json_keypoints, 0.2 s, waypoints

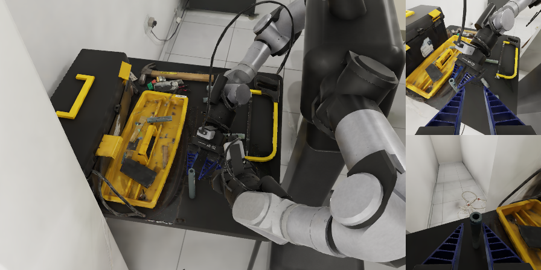R 326 170 128, 23 90 -36, 97 -26 -1, 37. L 229 205 260, 36 -79 -50, -91 -42 0, 37. Camera 190 763 1080, 11 -62 -78, -98 -19 1
{"right": {"points": [298.0, 61.3, 171.6, 298.4, 176.9, 128.3, 353.9, 162.2, 127.8]}, "left": {"points": [185.6, 299.0, 320.6, 202.7, 192.7, 260.1, 255.0, 216.7, 260.2]}}

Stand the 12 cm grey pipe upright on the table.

{"right": {"points": [292.6, 56.3, 191.6, 301.6, 167.3, 138.3, 356.2, 147.7, 138.4]}, "left": {"points": [185.9, 299.5, 320.0, 202.4, 192.7, 260.3, 254.9, 216.4, 260.2]}}
